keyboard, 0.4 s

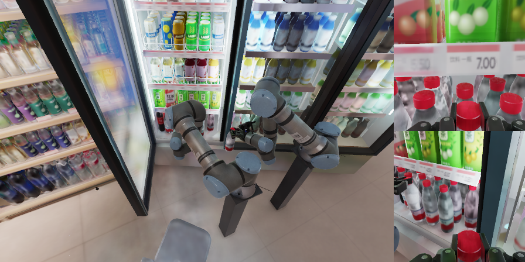R 242 964 934, -44 43 79, 87 1 48, 27. L -120 1053 1142, 7 16 98, 100 0 -7, 28. Camera 1166, 0 72 69, 100 0 0

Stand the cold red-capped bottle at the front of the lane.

R> x17 L> d1 f1 w23 i1 x18
